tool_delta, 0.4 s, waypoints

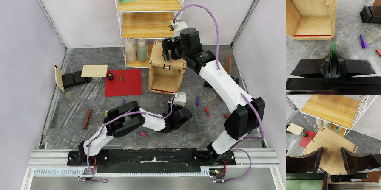R 113 666 625, -35 45 82, 92 0 40, 70. L 158 937 477, 19 32 93, 98 0 -20, 10. Camera 955, -2 87 50, 100 3 0

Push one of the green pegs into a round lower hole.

R487499502501495500501 L506498503501500499490
